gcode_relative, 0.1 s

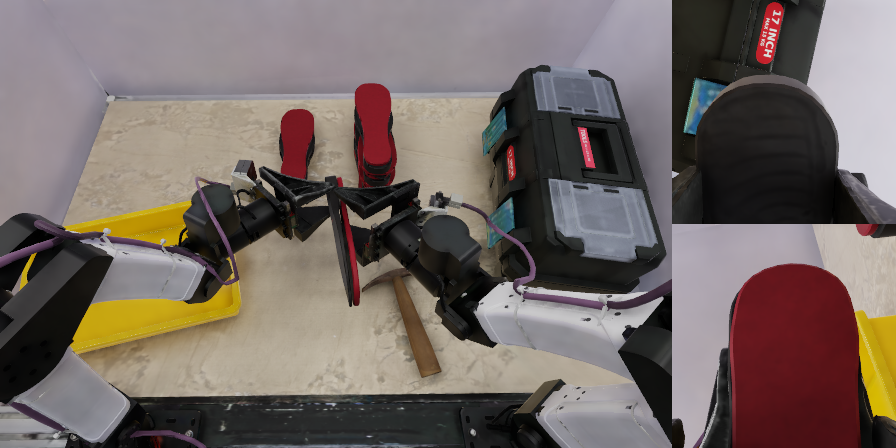R 315 -25 175, 80 57 -18, -21 -1 -98, 79. L 348 7 160, 64 -76 -13, 23 2 97, 51. Camera 0 -7 694, 49 -1 -87, -1 -100 0

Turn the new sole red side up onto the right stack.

T1 G91 G1 X0.0 Y0.0 Z0.8 A0.0 B0.0 C0.0 S37.2
T2 G91 G1 X-0.1 Y0.0 Z-0.6 A0.0 B0.0 C0.0 S11.0
